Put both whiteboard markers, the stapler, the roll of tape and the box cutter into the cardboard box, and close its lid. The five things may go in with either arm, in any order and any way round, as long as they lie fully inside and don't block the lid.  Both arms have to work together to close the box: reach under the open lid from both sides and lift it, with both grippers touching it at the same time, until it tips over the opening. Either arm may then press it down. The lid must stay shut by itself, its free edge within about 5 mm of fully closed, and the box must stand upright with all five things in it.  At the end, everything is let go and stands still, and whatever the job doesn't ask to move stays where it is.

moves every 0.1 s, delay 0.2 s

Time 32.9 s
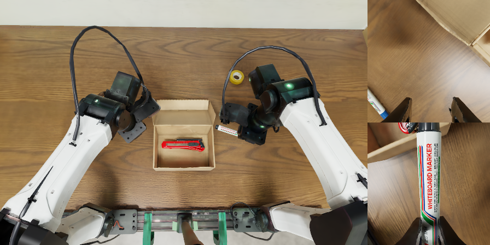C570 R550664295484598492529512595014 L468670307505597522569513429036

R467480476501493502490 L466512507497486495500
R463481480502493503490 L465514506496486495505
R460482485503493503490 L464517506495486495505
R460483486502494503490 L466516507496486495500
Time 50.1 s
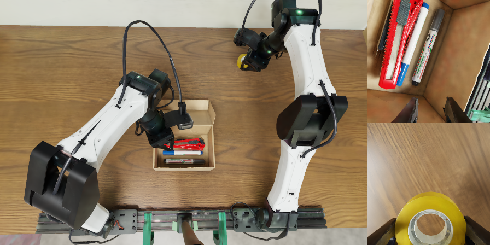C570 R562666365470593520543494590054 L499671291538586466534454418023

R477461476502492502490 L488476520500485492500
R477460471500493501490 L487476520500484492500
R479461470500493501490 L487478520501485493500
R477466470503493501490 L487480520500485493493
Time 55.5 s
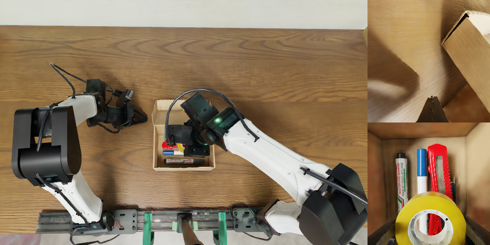C570 R512680293466594500499499600054 L477696320578561511562421499000

R504521497497499498490
R504521497496499498490
R504521497496499497490
R504518497496499498490
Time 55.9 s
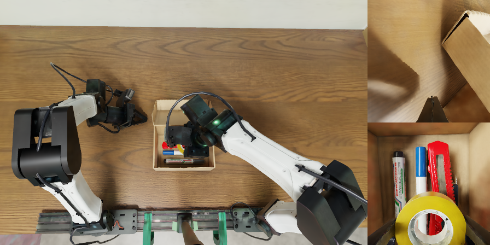C570 R512683293466594501499499600054 L477696320578561511562421499000

R504515497497499498490
R504513497497499498490
R504512497497499498490
R504512497497499498490
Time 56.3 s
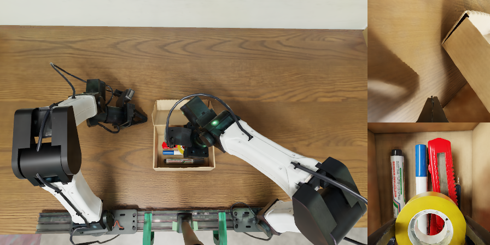C570 R512685293466594500499499600054 L477696320578561511562421499000

R504512497497499498490
R503510497497499498490
R501506498
R500502499
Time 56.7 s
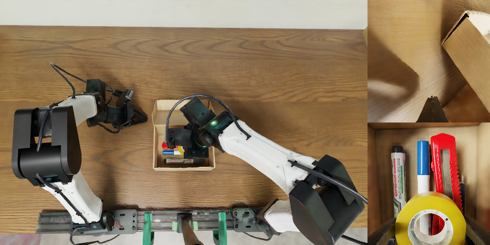C570 R513687292468595498498502600054 L477696320578561511562421499000

hold
hold
hold
R500500500500500500514
R501500500500501500510
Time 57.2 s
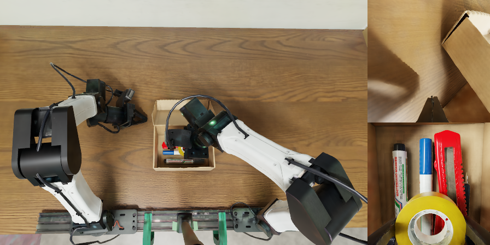C570 R513688292468595497497502600054 L477696320578561511562421499000

R501500500500501500508
hold
hold
hold
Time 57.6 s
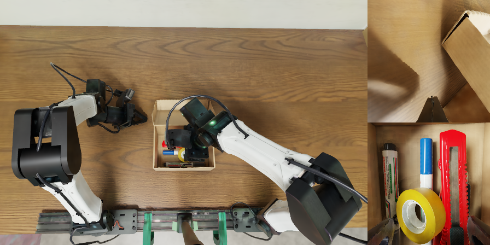C570 R513688292468595497497502600064 L477696320578561511562421499000

R500479500
R500458501
R497444504499505504500
R491437512500511509500
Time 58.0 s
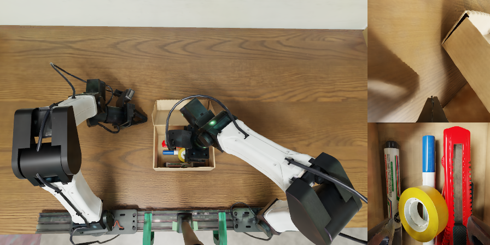C570 R515687289473596492498508600064 L477696320578561511562421499000

R495442511497517511500
R501450508493520511500
R509456508491522511500
R514459510490522512500
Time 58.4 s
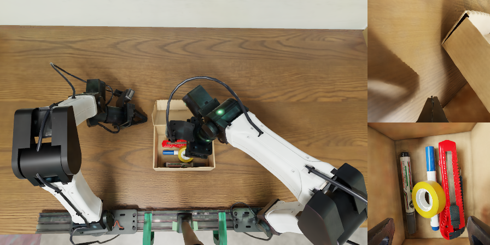C570 R515672292466594492510512599064 L477696320578561511562421499000

R519467511490522512490
R522475511491522512490
R524484510491521512488
R526492506489521512492
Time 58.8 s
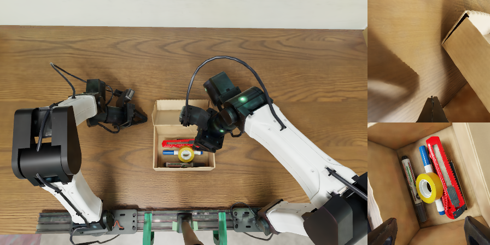C570 R522665296455589490532526591055 L477696320578561511562421499000

R527500503487520511488
R527502502487519511491
R525502504488519511488
R525504505488519511491
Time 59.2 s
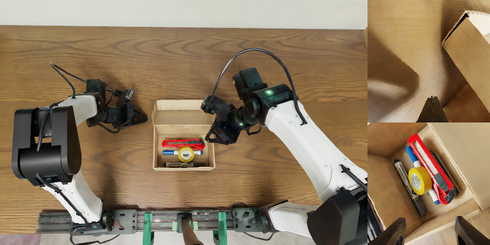C570 R532667299445583491549540577040 L477696320578561511562421499000

R522508507487519510488
R521513510486520510492
R517518513486520510488
R515519515486520510491
